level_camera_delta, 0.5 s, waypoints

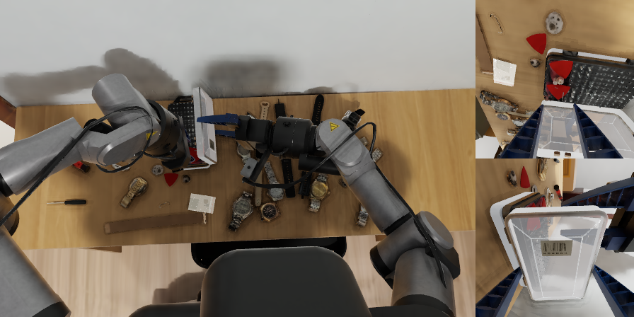R -63 968 310, -95 25 19, -26 -97 -2, 93. L -106 960 254, 24 97 2, -25 4 97, 40. Camera 1050, 0 97 24, 100 0 0

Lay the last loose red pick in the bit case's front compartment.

R500500500500500500490 L483514482485439509499
